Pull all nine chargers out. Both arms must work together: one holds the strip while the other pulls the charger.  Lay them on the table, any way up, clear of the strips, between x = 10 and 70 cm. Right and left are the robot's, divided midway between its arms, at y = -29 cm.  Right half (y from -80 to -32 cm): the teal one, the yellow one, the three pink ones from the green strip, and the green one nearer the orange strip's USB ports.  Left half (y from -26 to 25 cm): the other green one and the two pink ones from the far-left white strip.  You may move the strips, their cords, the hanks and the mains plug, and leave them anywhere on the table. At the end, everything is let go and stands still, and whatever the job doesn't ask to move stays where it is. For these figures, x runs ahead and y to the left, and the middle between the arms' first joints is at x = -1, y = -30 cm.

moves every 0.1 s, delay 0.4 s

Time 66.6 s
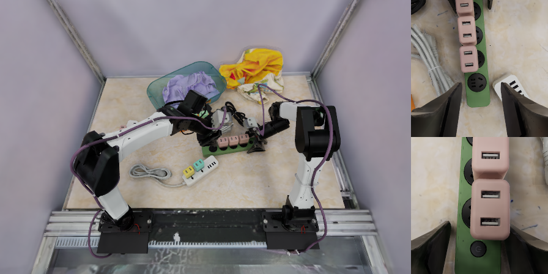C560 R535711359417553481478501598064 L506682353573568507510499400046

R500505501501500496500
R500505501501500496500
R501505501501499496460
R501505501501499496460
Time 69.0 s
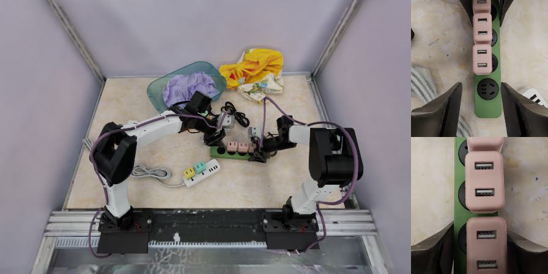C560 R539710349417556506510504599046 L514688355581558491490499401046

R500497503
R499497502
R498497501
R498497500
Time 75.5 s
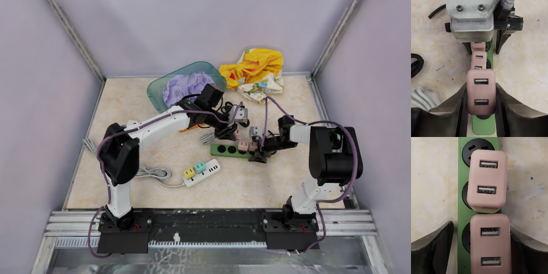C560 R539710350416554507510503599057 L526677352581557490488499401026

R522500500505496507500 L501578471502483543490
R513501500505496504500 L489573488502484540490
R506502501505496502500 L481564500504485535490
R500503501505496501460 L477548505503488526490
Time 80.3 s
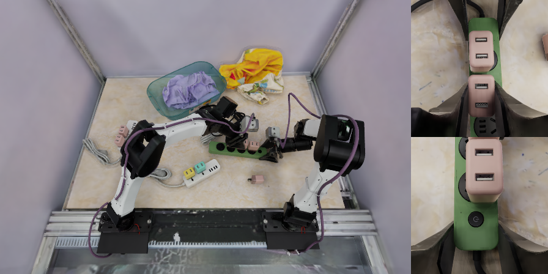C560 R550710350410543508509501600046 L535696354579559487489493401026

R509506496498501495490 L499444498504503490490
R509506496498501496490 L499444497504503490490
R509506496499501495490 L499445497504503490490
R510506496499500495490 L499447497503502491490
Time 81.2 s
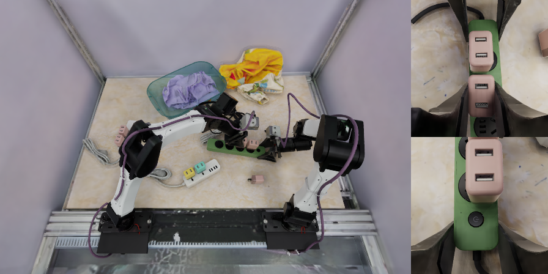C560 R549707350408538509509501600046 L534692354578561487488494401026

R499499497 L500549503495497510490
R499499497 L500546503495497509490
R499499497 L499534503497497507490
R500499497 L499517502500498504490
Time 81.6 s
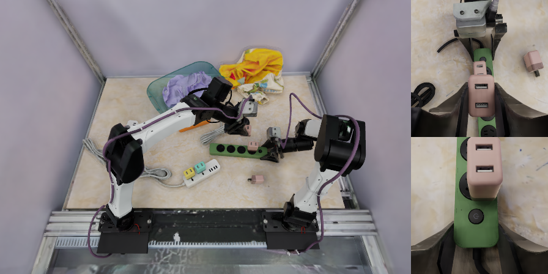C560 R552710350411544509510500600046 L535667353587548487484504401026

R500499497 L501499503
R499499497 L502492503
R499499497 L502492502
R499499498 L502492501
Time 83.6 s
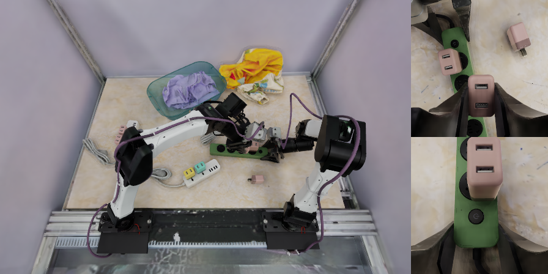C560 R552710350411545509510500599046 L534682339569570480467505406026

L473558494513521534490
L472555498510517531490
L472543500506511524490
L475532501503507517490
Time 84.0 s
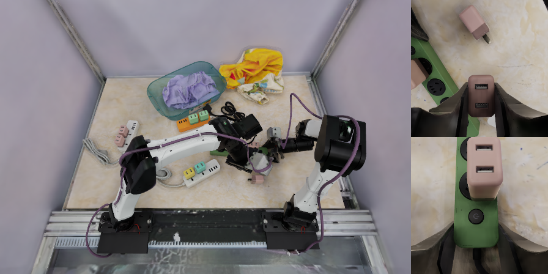C560 R552710350411545509510500599046 L530687326547586479445510417026

L479526500501504512490
L482526499500503510490
L482528497499502510490
L481529497498502510490
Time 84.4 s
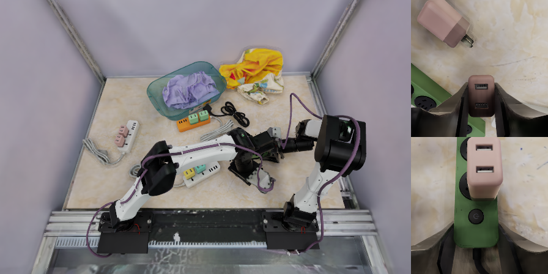C560 R552710350411545509510500599046 L528700323523596484429505429026

L482524497498502510521
L483519497498502510521
L483503496498502510520
L483488497498501510500
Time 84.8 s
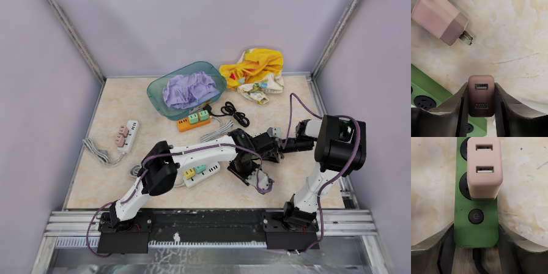C560 R552710350411545509510500599046 L528701324521597486428506431026

L487476508495496503500
L488473518491491497500
L488485529485484490500
L490489539481479483500
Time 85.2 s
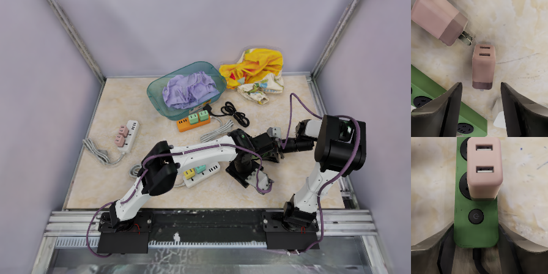C560 R552710350411545509510500599046 L528702324521597486428506431046

L497488540479476477500
L506488536479475472500
L516490529479476469500
L522492526479477467500
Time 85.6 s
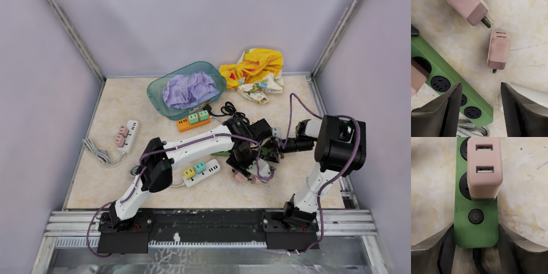C560 R552710350411545509510500599046 L528692332530594484435509425046

L526495522479477467500
L529496520480477466500
L531502512483481471500
L533506506487485475500
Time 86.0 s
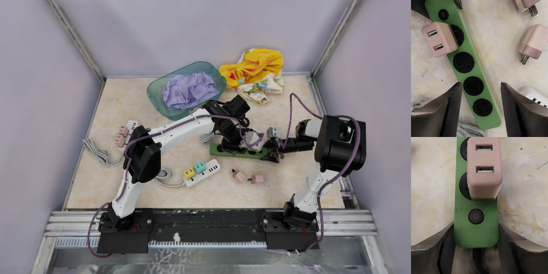C560 R552710350411545509510500599046 L528689346557580483459510409046

L534513503492491482500
L533524501494495489500
L528534499495498495493
L523546494494500500493
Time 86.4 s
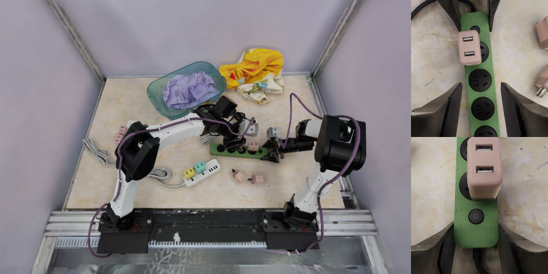C560 R552710350411545509510500599046 L534692352579560488483503401046

R501503499499499498490 L514540495495500501490
R502507498498499496490 L507528499496500501495
R502507498498499497490 L503517502497499500461
R503507498499499497490 L501515501497499501464
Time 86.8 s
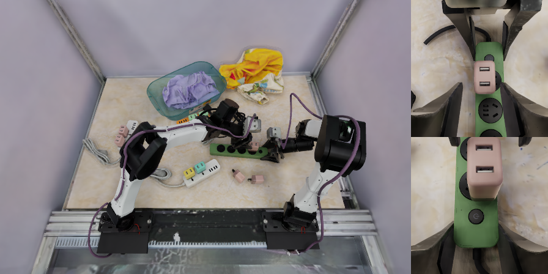C560 R552710350411545509510500599046 L543694354587548492490503401042

R503507498499499497490 L500518499497500502474
R503507498499499497490 L500518499497500502474
R503507498498499497490 L500518499497500502474
R503507498498499497490 L501505499497500500490
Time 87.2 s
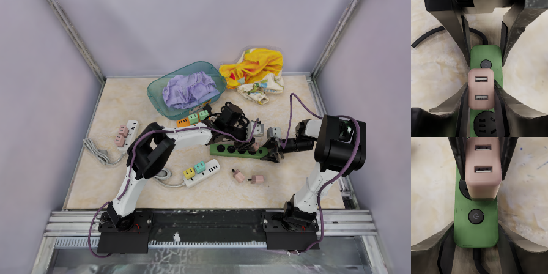C560 R552710350411545509510500599046 L546698353588547491489501401026

R503507498498499497490 L501492500497500498490
R503507498499499497490 L502478500498500496490
R503507498499499497490 L503466500498501494490
R503507499499499497490 L503453499498501492490
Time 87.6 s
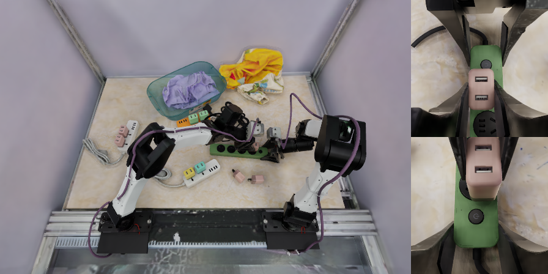C560 R552710350411545509510500599046 L546698353588547491490501401026

R503507499499499497490 L503440500498501490490
R503507500499499497490 L496431500499502489490
R503507501499500497490 L488421501500502487490
R503507502500500497490 L489422501502503487490
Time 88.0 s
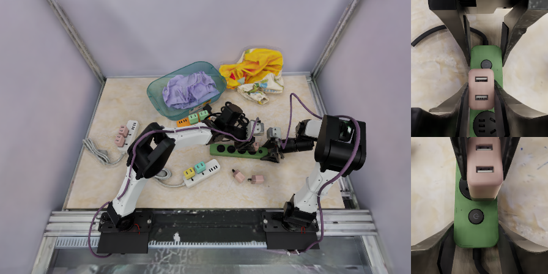C560 R552710350411545509510500600046 L546698353588547491491499400026

R504507502500500497490 L491423502503503486490
R506504504501502498490 L493425503505503490490
R505499506502503500490 L493447502504502498490
R505500506503502500490 L494477498501502503490
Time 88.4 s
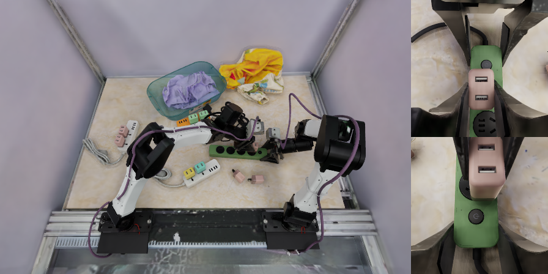C560 R551710349411545507508502600046 L545698352587549490492494401026

R505500506503502500490 L491498494499502506490
R505500507503502500490 L490506493498501505490
R505500507503502500490 L492504494499501504490
R505500507503502500490 L494501496
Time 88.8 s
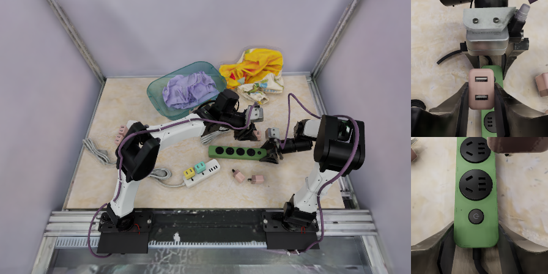C560 R551710348411545506508502600046 L545677355592539492491500400026

R505500507503502500490 L494501496
R505500507503502500490 L495499497
R505500506503502500490 L496498497
R504500506503503500490 L497497498
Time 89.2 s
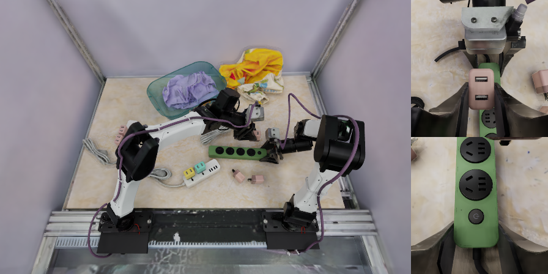C560 R551710349411545506508502600046 L544678354590542491490498400026

R504500506502503500490 L498496499
R504500506502503500490 L499495499
R504500506502502500490 L499496500
R504500506502502500490
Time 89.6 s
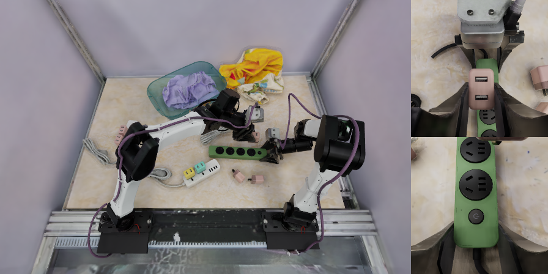C560 R551710349411545506508502600046 L543679353589544489490497401026

R504500506502502500490
R504500506502502500490 L500503500
R504500506502502500490 L500502500
R504500506502503500490
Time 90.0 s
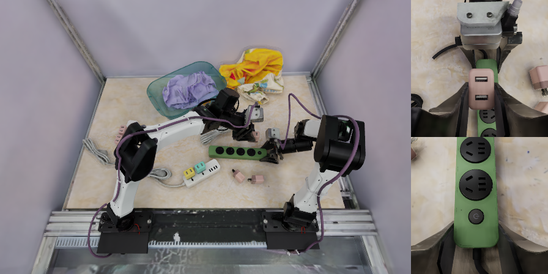C560 R551710349411545506508501600046 L543678353589544490489498401026

R504500506502502500490
R504500506502502500490
R509497506501504500490 L509507491500499505490
R514495505500505500490 L517514481501499510490
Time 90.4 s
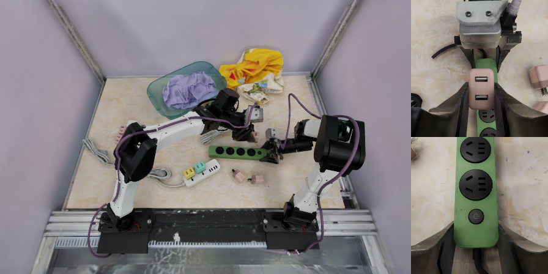C560 R551710349411545506508501600046 L543678353589544490489498401026

R529494511500510500490 L529526466502497519490
R541494517500514500490 L541535453502496525490
R546495523501516500490 L537553458502495531490
R544496525502516501490 L524572468500492537490
R531498521503513502490 L503578487499489537490
R521500518503511502490 L490573501499488534490
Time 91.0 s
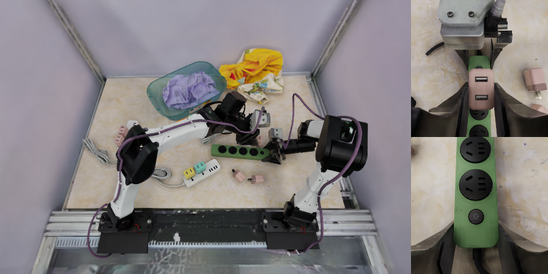C560 R554710348411545509511502599046 L545678349587549491490499400026

R512501515503508502490 L482558506498489526490
R507500514503506502490 L485542505499492517490
R506500513503505502490 L489532502498495510490
R506500513503504501490 L494526501499496506490
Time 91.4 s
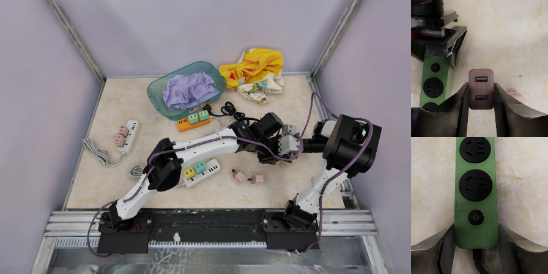C560 R568710352414547522527503596046 L561690333571571493489502401026

R506500512504504501490 L496526501498497505490
R506500512504504501490 L497527500498497505490
R506500512504504501490 L499519501498497503521
R506500512504504501490 L500516501498497503521
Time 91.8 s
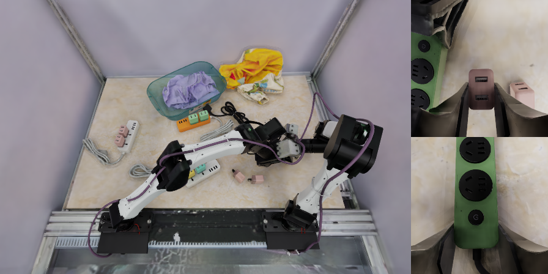C560 R568710353415547523529505596046 L558698335560580497494501400026

R506499512504504501518 L500501500498497503520
R506497512504504501518 L500486500498498503500
R506493512504504501518 L484476501498493507521
R506489513505503501500 L466476501496489511521
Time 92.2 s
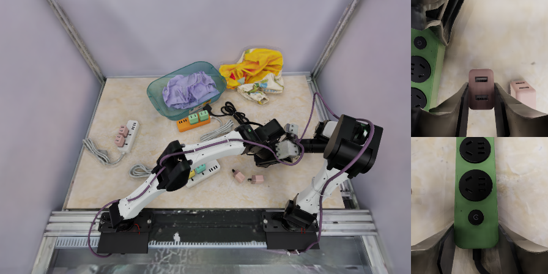C560 R568710353415546524529505596046 L557700335559581497494501400035

R511475511502503494500 L435494498493481521516
R517461509501503486500 L415495498492476525500
R505444500499514483488 L404490503493472525500
R487428491499527487488 L403486507495469524500
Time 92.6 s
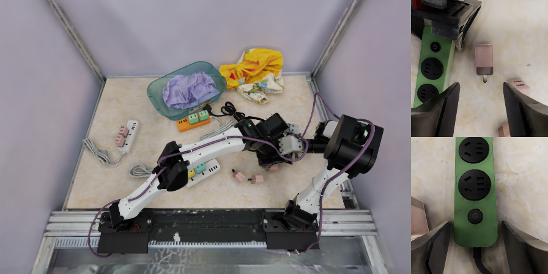C560 R568710353415546524530506595063 L557692335560580499496502400059

R466424482499538493490 L403490508495469525500
R455428479499543499500 L403496505494469526500
R460443487499540505500 L416520502493473527500
R467456491498536508500 L429539500493478526500
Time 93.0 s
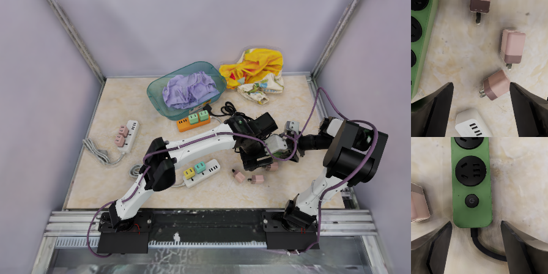C560 R573704351426562526535503594057 L535689333542591502514496401067

R477472498498525511500 L454547499494485521500
R485483502498515511500 L473547499495490516500
R489489505500507511500 L488531501498494509500
R488490506502502509500 L494525503499495507500
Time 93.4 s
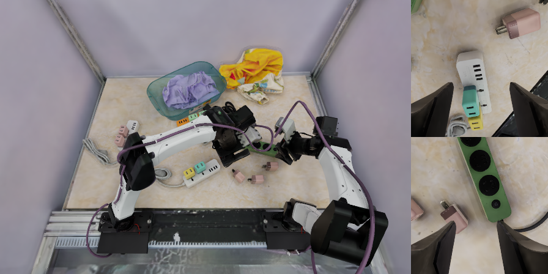C560 R563686343449571549563493577052 L510687335521598506539497408067

R487488506504499509500 L493521502499496507500
R486487507505497509500 L493518502498496506500
R485487506506495508500 L493518502498497507500
R486488504505494507500 L492518501498497507500
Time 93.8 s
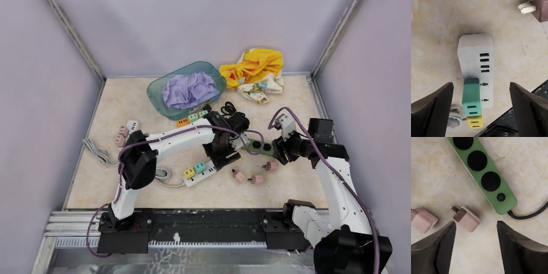C560 R562683341458573554577498563052 L503695334511599503546498411067

R487490502504495506500 L492516501498497506500
R489492501503495505500 L494509501499498504500
R492493500503496504500 L495501500
R495495500502497502500 L497499500
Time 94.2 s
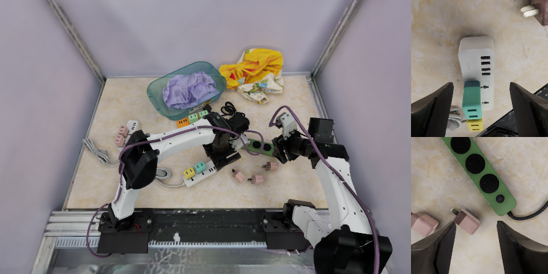C560 R562682342457571556579499561052 L503697334510599504547499412067

R498497500 L499499499
hold
hold
hold
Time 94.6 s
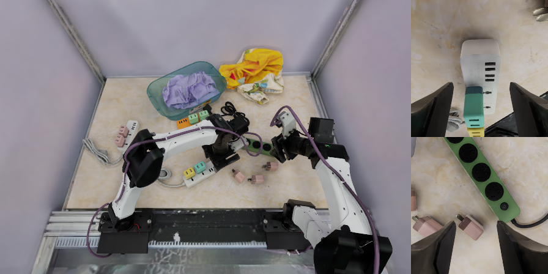C560 R559681343452568556577501564052 L502701335506600503549500413067

hold
hold
hold
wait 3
L498509499499500501500
